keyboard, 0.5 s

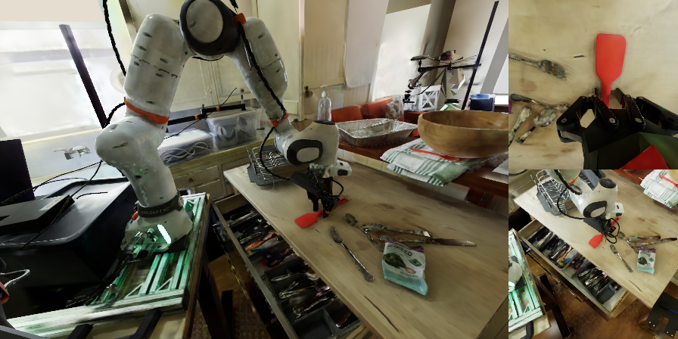R 204 489 597, 0 100 0, -49 0 87, 42. Camera 500, -5 43 90, 99 11 0

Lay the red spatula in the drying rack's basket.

> r5 w1 x32
